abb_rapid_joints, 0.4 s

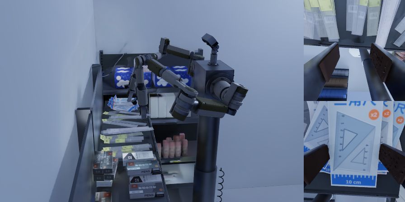R joints 9 41 -112 -96 -84 -118, 511 -307 56, 29 5 -96, 3 -100 -4, 81. L joints -23 58 -93 -115 101 -68, 450 243 153, -7 -3 -100, 8 -100 2, 50. Camera 566 1774 793, -10 -93 -34, -99 11 0
T_ROB_R: MoveAbsJ [8.8,41.1,-111.6,-95.7,-83.8,-118.2], vmax, fine, tool0;
T_ROB_R: g_MoveTo 80.7;
T_ROB_L: MoveAbsJ [-23.0,57.9,-92.7,-114.7,101.5,-68.2], vmax, fine, tool0;
T_ROB_L: g_MoveTo 50.2;

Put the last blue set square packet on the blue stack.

T_ROB_R: MoveAbsJ [6.9,40.9,-112.2,-97.5,-82.9,-117.8], vmax, fine, tool0;
T_ROB_R: g_MoveTo 74.3;
T_ROB_L: MoveAbsJ [-22.7,58.0,-92.9,-114.6,101.2,-68.1], vmax, fine, tool0;
T_ROB_L: g_MoveTo 49.1;
